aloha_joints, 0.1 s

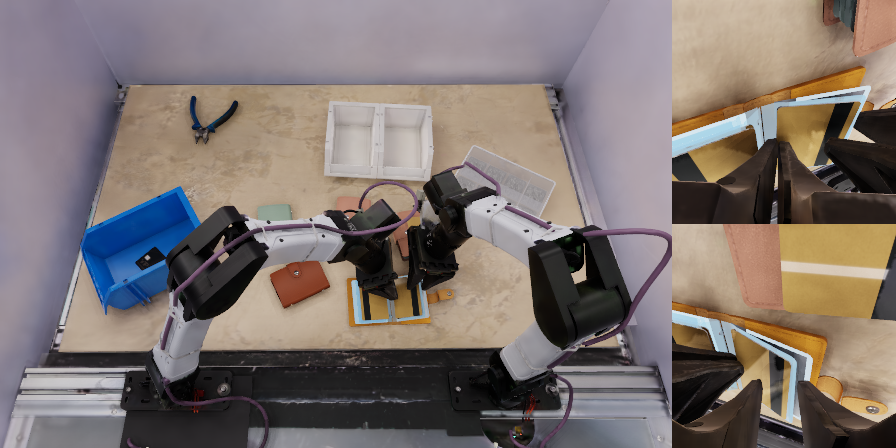R joints 21 92 52 -44 -18 18, 208 -157 35, -3 32 -95, 7 -94 -32, 25. L joints -56 117 76 -24 14 -62, 192 -105 18, 2 -47 -89, 5 -88 47, 0. Camera -162 10 959, 48 0 -88, 0 -100 0
[-0.971, 2.050, 1.331, -0.425, 0.237, -1.076, 0.00, 0.359, 1.612, 0.913, -0.768, -0.316, 0.308, 0.30]

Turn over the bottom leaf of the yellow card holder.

[-0.971, 2.063, 1.331, -0.429, 0.226, -1.069, 0.00, 0.360, 1.617, 0.920, -0.773, -0.339, 0.314, 0.30]
